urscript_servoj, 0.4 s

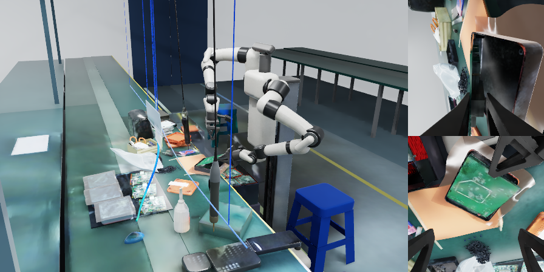R joints -82 53 -98 -131 -26 0 -63, 254 -55 190, 0 0 -100, 26 96 0, 89. L joints 39 66 -34 -142 -89 4 -2, 218 -10 65, 60 -71 -38, -27 27 -92, 16. Camera 917 1635 848, -32 -88 -34, -94 34 0
servoj([-1.4364, 0.9211, -1.7190, -2.2836, -0.4552, -0.0023, -1.0999]) # right
rq_move(4) # right
servoj([0.6878, 1.1467, -0.5997, -2.4868, -1.5565, 0.0714, -0.0273]) # left
rq_move(209) # left

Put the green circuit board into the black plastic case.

rq_move(0) # right
servoj([0.6193, 1.0997, -0.6620, -2.4670, -1.5707, 0.0894, -0.1344]) # left
rq_move(180) # left
